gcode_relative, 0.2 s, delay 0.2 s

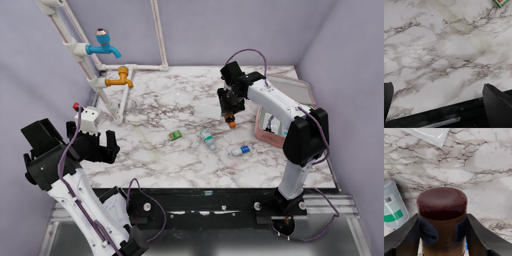R 374 -119 131, 35 10 -93, 19 -98 -4, 44. L 161 326 263, 74 -20 -64, -26 -97 1, 89. Camera -110 44 852, 49 -1 -87, -1 -100 0

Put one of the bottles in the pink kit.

T1 G91 G1 X-1.4 Y-51.3 Z-4.3 A1.9 B1.5 C9.8 S19.2
